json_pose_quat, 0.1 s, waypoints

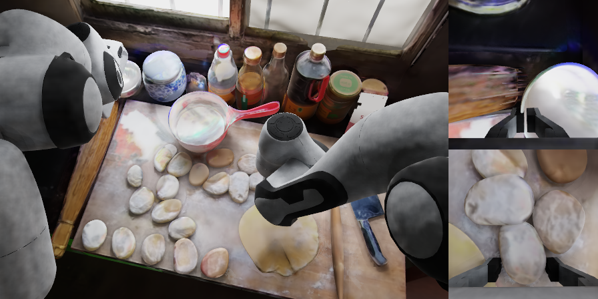R 450 -21 16, 1 0 -100, 100 3 0, 56. L 622 449 42, 18 -1 -98, 98 0 18, 3. Camera 85 23 889, 44 9 -89, 20 -98 0
{"right": {"position": [0.450, -0.021, 0.016], "rotation": [0.004, 0.697, 0.717, 0.000], "gripper": 0.056}, "left": {"position": [0.622, 0.449, 0.042], "rotation": [0.065, 0.705, 0.704, 0.061], "gripper": 0.003}}

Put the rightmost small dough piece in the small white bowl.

{"right": {"position": [0.451, -0.020, 0.016], "rotation": [0.003, 0.697, 0.717, -0.001], "gripper": 0.052}, "left": {"position": [0.623, 0.450, 0.041], "rotation": [0.062, 0.705, 0.704, 0.062], "gripper": 0.000}}
